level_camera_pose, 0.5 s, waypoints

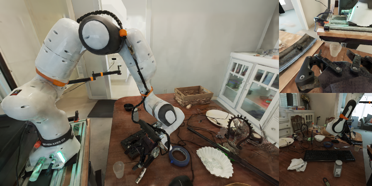R -55 522 329, -76 47 -45, -49 3 87, 86. Camera 609, 0 45 89, 100 1 0
R486630332424547455451503587086

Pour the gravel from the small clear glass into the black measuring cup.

R487628335423548458452500588086
